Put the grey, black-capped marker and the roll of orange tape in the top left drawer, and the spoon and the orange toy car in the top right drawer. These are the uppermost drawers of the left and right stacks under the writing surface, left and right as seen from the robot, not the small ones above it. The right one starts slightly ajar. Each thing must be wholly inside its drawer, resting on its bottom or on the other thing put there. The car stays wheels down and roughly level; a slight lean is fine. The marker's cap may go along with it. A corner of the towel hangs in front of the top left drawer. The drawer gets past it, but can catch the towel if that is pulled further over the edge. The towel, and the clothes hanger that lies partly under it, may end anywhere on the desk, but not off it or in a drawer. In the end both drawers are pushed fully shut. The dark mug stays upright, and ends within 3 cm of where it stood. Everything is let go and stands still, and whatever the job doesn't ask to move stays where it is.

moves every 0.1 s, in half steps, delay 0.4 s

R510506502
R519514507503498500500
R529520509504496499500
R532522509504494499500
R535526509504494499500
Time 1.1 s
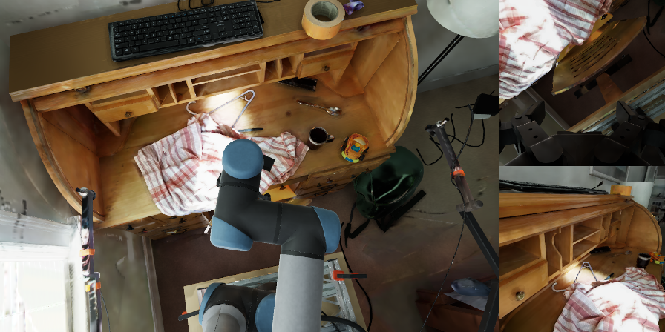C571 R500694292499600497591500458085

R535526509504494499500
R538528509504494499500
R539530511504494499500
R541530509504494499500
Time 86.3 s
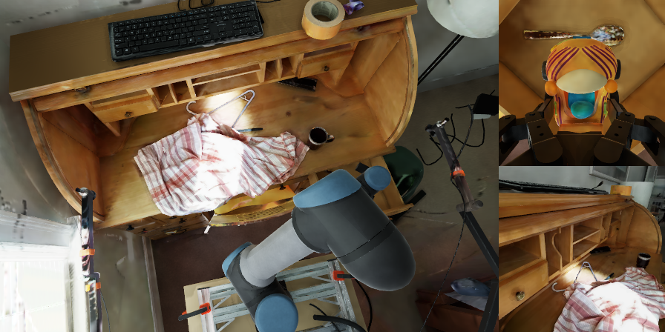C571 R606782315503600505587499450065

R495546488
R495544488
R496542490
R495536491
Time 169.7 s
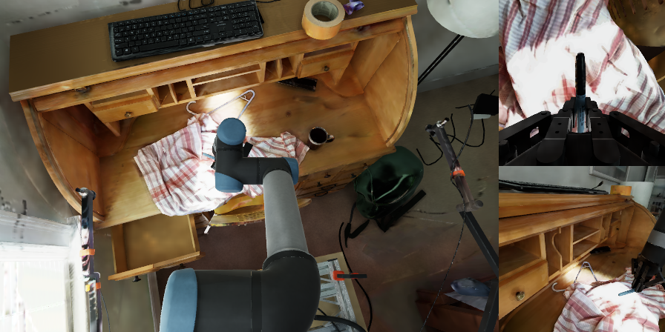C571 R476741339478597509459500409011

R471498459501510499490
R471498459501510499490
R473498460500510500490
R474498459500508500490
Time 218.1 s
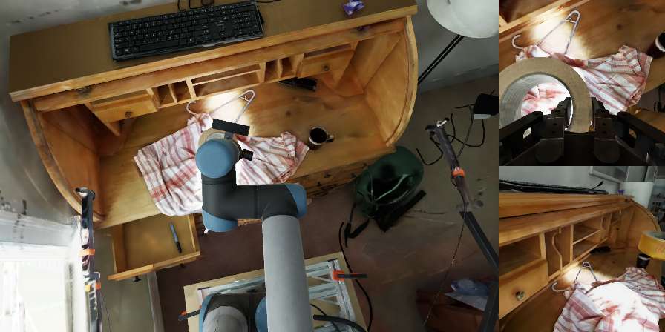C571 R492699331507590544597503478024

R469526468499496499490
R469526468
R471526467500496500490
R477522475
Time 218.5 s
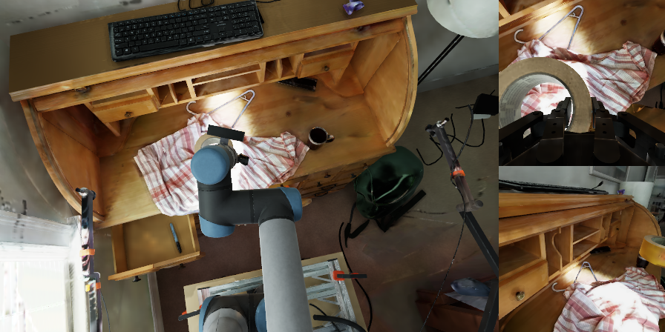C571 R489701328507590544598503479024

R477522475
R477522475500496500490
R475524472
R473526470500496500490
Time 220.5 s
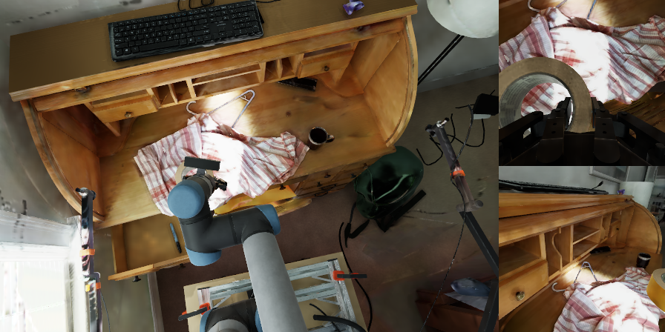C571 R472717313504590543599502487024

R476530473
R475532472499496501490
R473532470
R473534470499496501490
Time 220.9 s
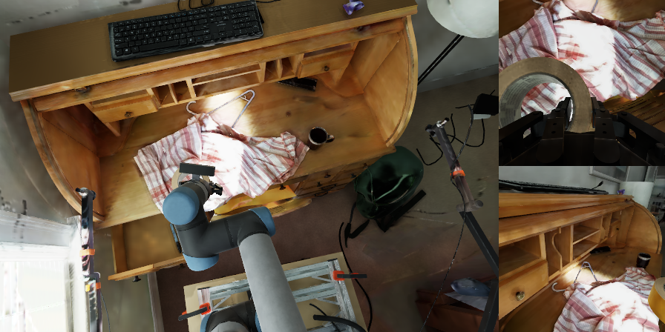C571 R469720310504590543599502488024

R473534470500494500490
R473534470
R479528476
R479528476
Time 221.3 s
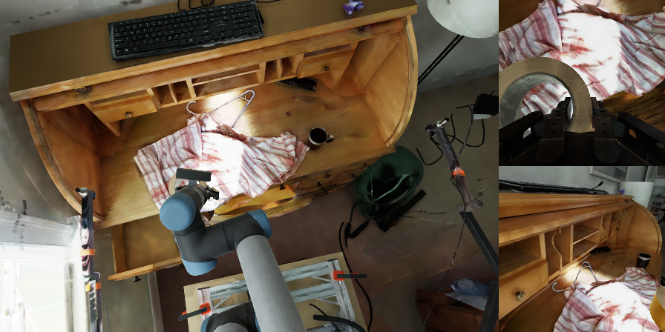C571 R466723307503590543599502490024

R479528476500496500490
R477530475
R476532473499496501490
R476534470
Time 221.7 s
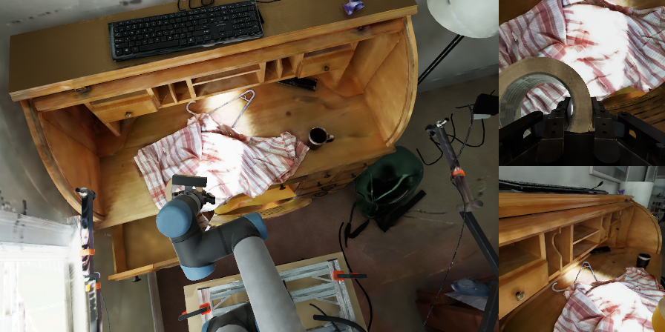C571 R463727304502590543600502492024

R476534470499496501490
R475534469500496500490
R473534470500494500490
R479528476
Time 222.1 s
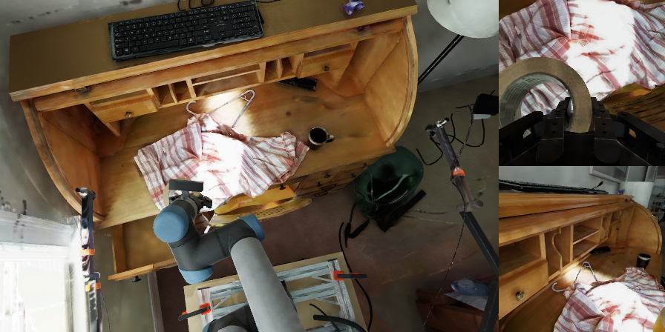C571 R460730301501590543600502493024

R479528476
R480528475
R479532473499496499490
R478534472
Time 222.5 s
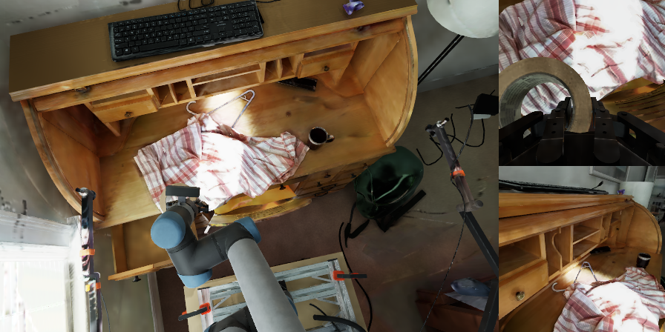C571 R457733298500590543600503495024

R475534472500496500490
R475534472500496500490
R475534472500494500490
R476534470
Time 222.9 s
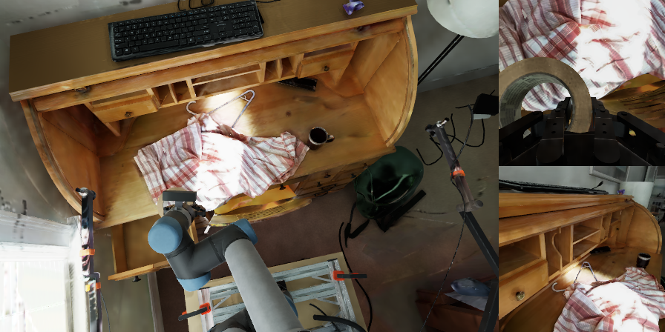C571 R454737295499590543600502497024

R482528476
R482528476
R480528475500496500490
R479532473
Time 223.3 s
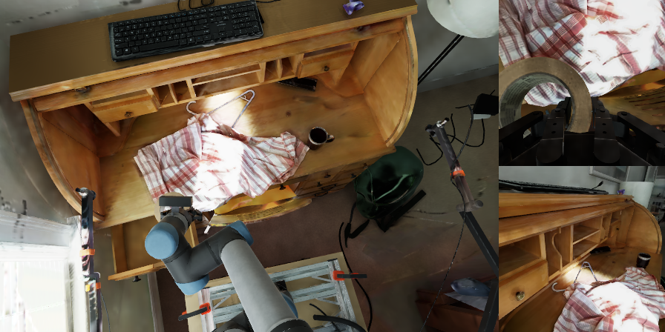C571 R451741292499590543600502499024

R478534472499496501490
R476534470499496501490
R475534472499496501490
R475534472500494500490
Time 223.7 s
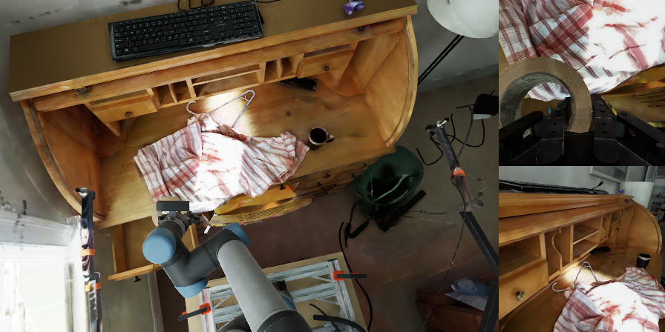C571 R448744290498590543600502500024

R475534472
R482528476
R482528476
R482528476500496500490
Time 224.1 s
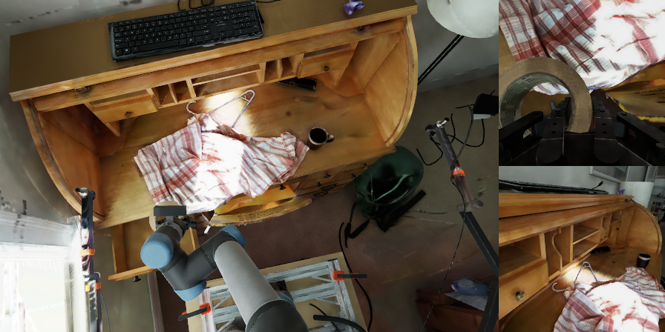C571 R445748287497591542600503502024

R479532476
R477534475
R476534473500496500490
R476534473
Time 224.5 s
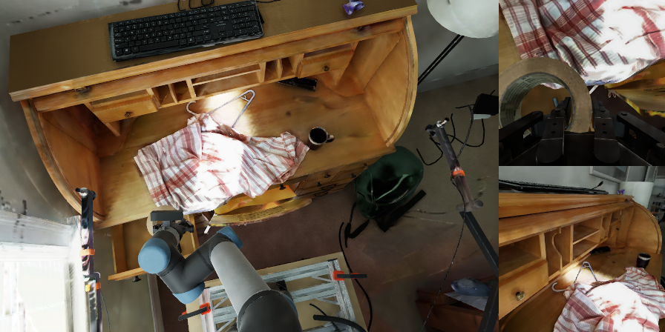C571 R442752284496590542600503504024

R475534472500496500490
R475534472
R475536474500496500490
R473536479
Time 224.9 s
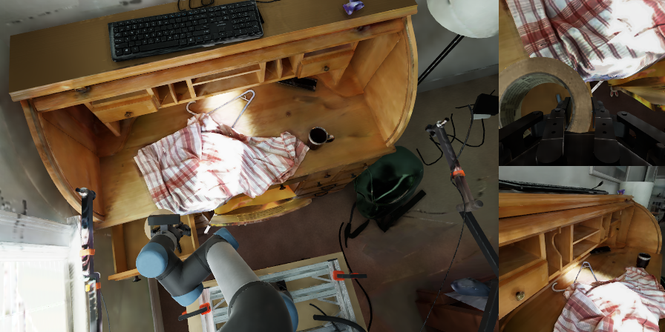C571 R439755282495590542600503505024

R473536481
R471536483500496500490
R473536484
R473536484
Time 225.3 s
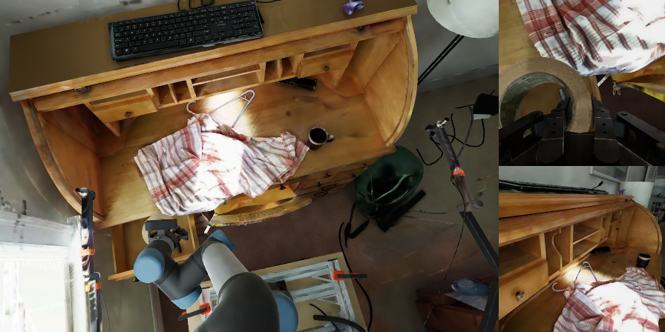C571 R436760278495591542600503507024

R473536484
R475530487
R475532490
R474532491
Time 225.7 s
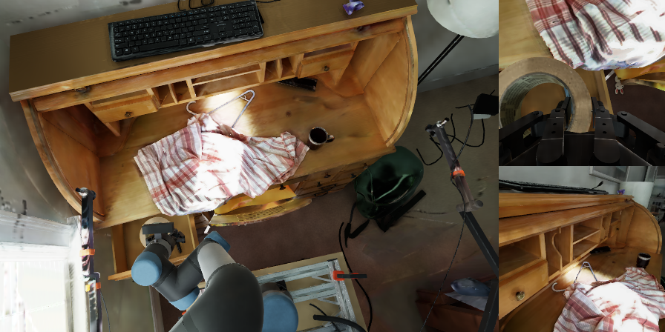C571 R432764276494591542600503508024

R473534494
R472536496
R472538496
R472538496
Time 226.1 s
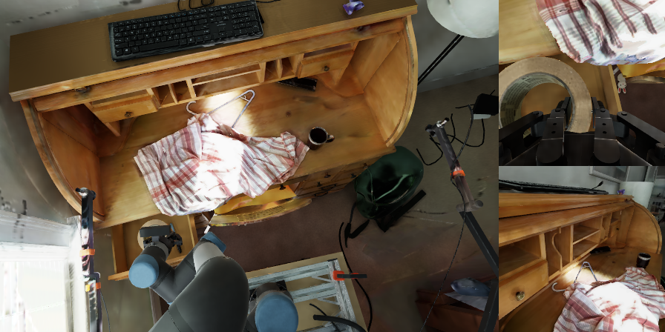C571 R429768275494591542600503509024

R470540497501500499490
R476532497
R477532499
R477532502
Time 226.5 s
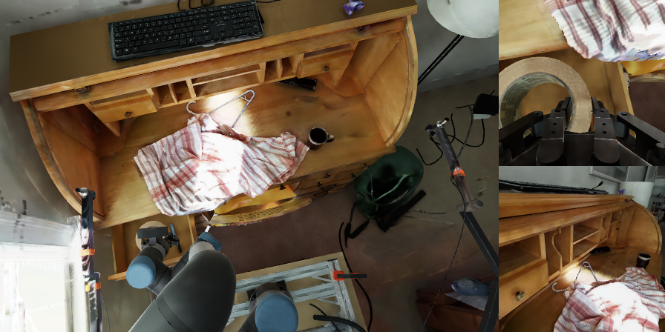C571 R426772274494591542600503509024

R476534503
R474536504501502499490
R471538504
R471538504
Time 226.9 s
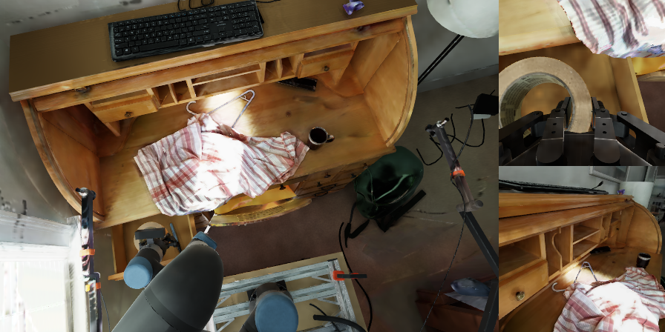C571 R423777274494590542600502509024

R471538504501504499490
R477532504
R477532504
R477532504
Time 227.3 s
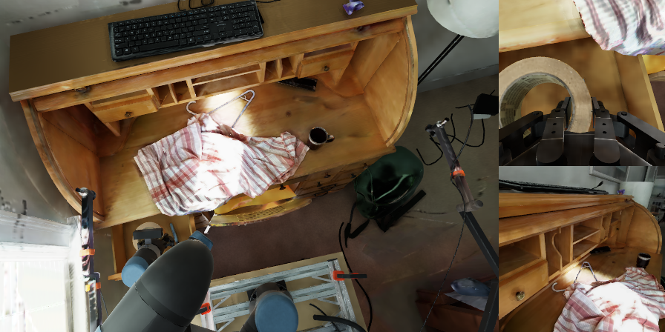C571 R420781274495590543600502508024

R476534506
R474536504501502499490
R473538506
R473540506
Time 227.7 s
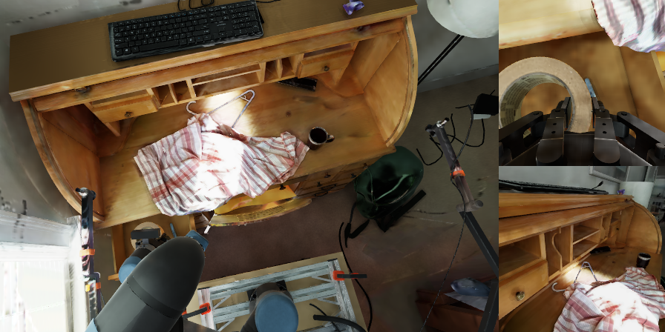C571 R416785275496590543600501507024

R473540506501502499490
R480530505
R479530503
R479530503
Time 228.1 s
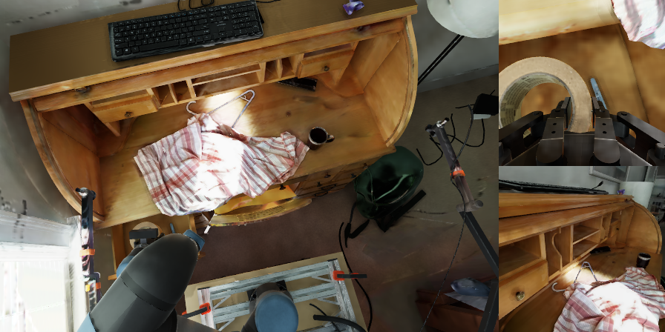C571 R414789275497590543600501507024

R479532503
R479534503
R479532503
R481530503
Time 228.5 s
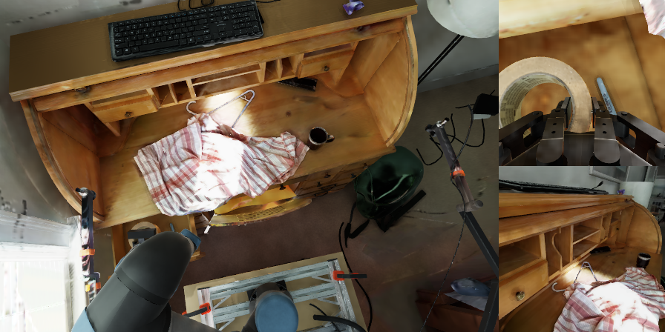C571 R410794276497590544600500506024

R486524502
R487522501
R489520502
R489518502
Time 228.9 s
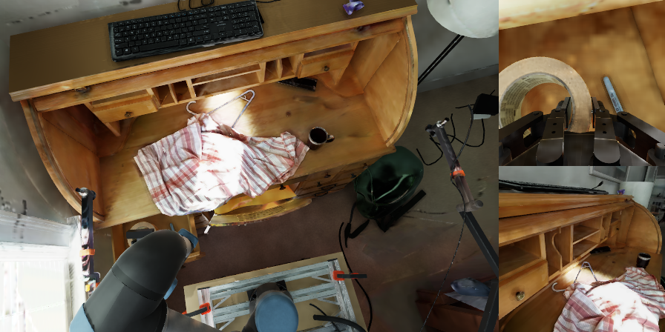C571 R407798277497590544600500506024

R489518502
R490516501
R490516501
R492514500
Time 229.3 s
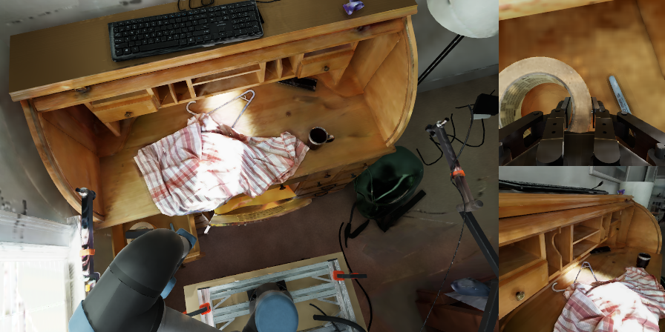C571 R406801277497590544600500506024

R493514501
R493512501
R494510500
R494510500
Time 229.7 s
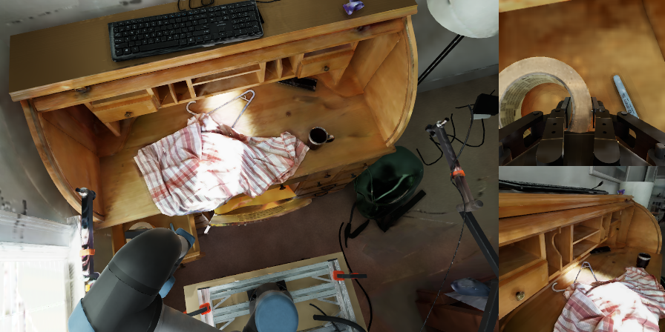C571 R404803277497590544600500506024

R494508500
R496508501
R496508501
R497506500
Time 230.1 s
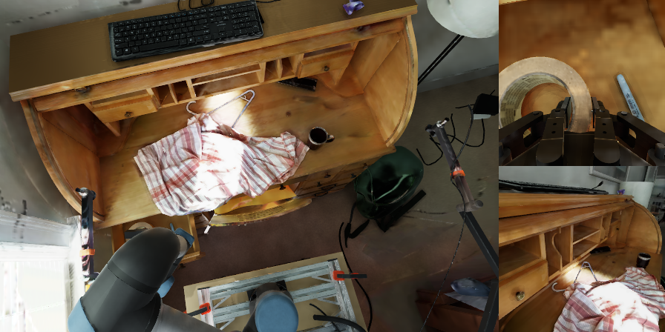C571 R403804277497590544600500506024

R497506500
R497506500
R497506500
R497506500
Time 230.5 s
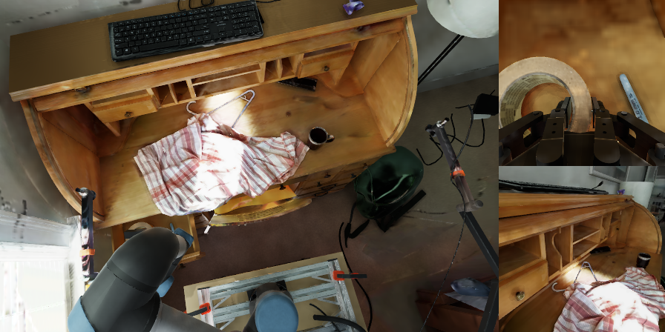C571 R403805277497590544600500506024

R497506500
R497506500
R497506500
R497504500
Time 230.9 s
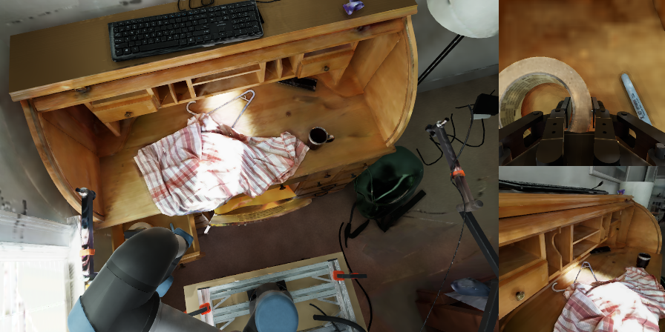C571 R402806277497590544600500506024

hold
R500502500500502500515
R500502500500502500515
R500502500499502499515
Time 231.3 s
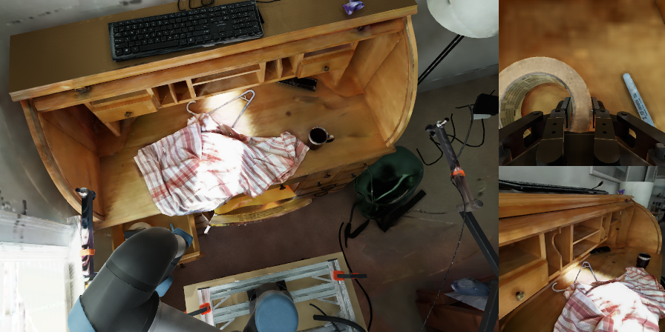C571 R402807277497590544600500506024

R501500499499500499515
R501500499499500499515
hold
hold
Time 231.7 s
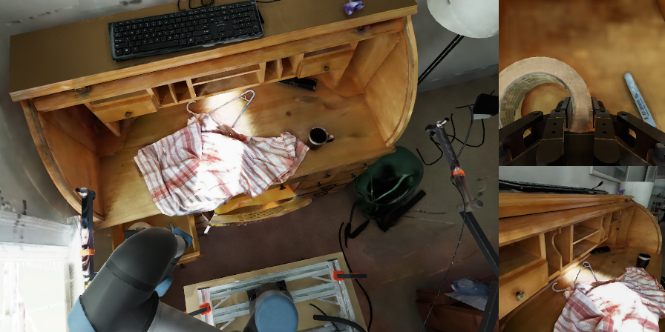C571 R401807277497590544600500505024

hold
hold
hold
hold
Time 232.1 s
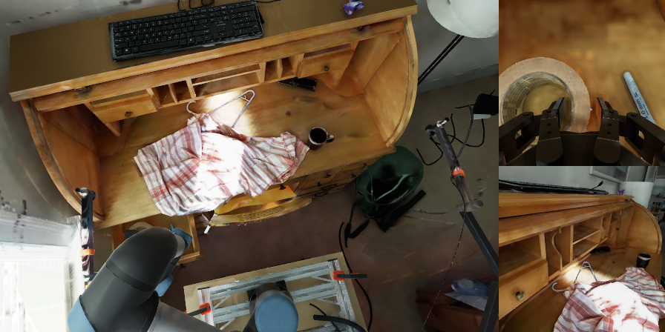C571 R402808277498590544600499505038

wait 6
R500488497
R500478494
R500466492
R500460492
R500466492
R506464492501500501500
R510464491503498503500
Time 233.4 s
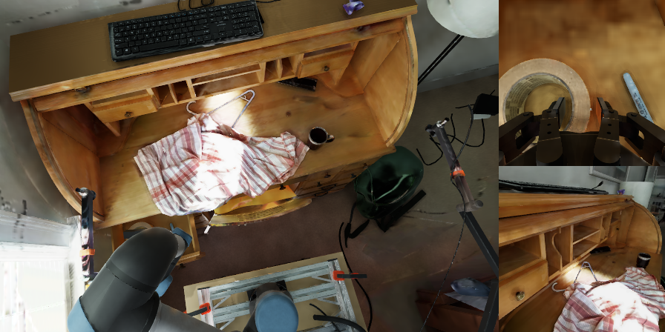C571 R401806277498590544600500505038

R515462490502498506500
R519460488504498507500
R519458488504498507500
R520456490504498507500
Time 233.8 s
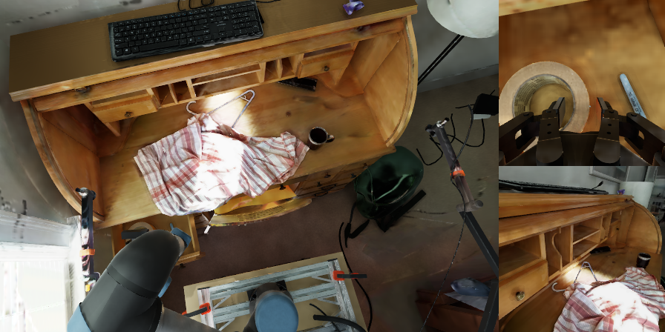C571 R402802276498590544600500505038

R520456490504498507500
R517464493504498507500
R520466490501496507489
R523468487501496507489
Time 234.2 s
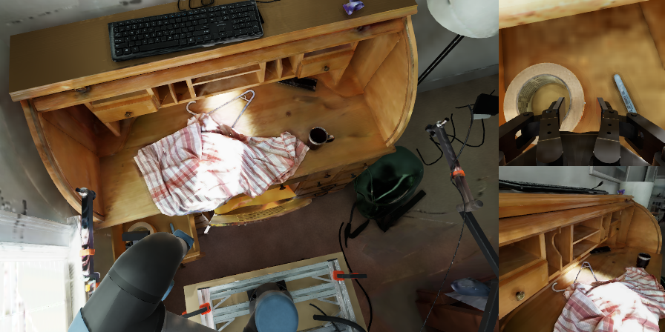C571 R403798275495589545600502506038

R526468485501496507489
R529468482501494507490
R529468482501494507495
R531468481501494507500
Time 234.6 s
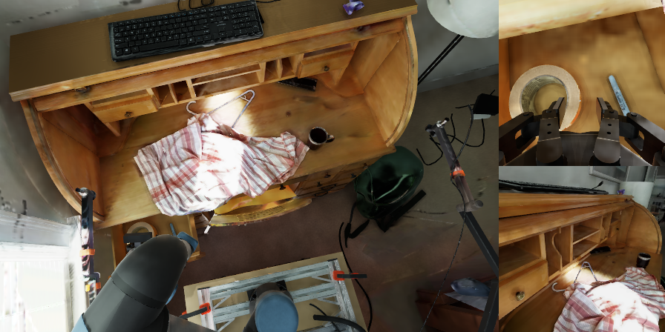C571 R406792274492588546600505507038

R531468481501494507500
R528472483500496506500
R525472480498496504493
R524474476497496503493
